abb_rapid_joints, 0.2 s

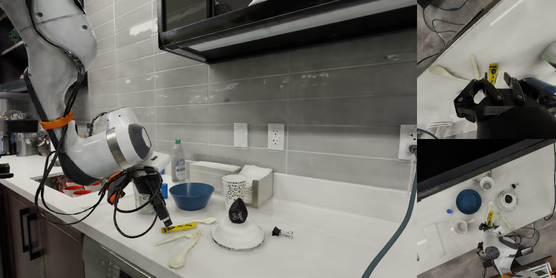R joints 4 2 3 -149 -48 169 83, 499 93 43, 38 -10 -92, 47 88 10, 52. Camera 104 -437 345, 74 67 -10, 67 -74 -1
MoveAbsJ [4.3,1.5,3.4,-149.0,-47.8,168.6,83.4], vmax, fine, tool0;
g_MoveTo 51.6;

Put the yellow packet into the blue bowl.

MoveAbsJ [4.2,1.9,3.2,-148.9,-48.9,168.8,84.0], vmax, fine, tool0;
g_MoveTo 52.2;
